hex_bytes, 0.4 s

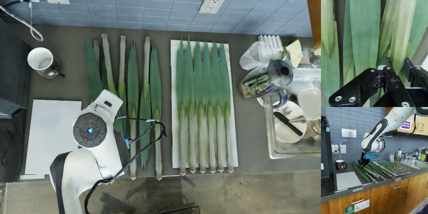R -101 802 115, -6 97 24, -98 -1 -20, 23. Camera 998, 14 97 18, 99 -14 0

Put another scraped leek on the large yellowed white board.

83557778B80E7FF838FFE
